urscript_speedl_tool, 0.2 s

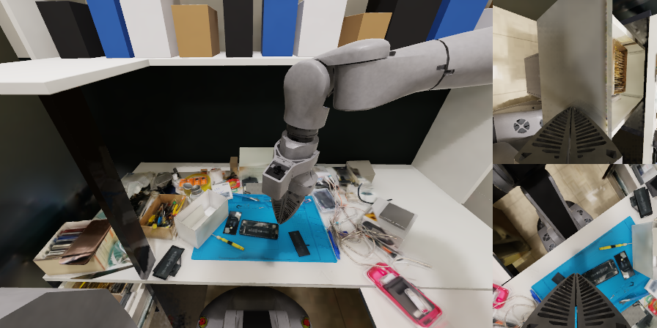R 88 397 355, -5 100 5, -79 -7 60, 0. L -412 687 124, 4 71 71, 3 -71 71, 0. Base. Camera 831, 0 54 84, 100 1 0

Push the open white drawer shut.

speedl(in_tool([0.000, 0.000, 0.000, 0.00, 0.00, 0.00]), a=5) # right
rq_move(255) # right
speedl(in_tool([0.000, 0.000, 0.000, 0.00, 0.00, 0.00]), a=5) # left
rq_move(255) # left
set_base([0.050, 0.002, 0.00])
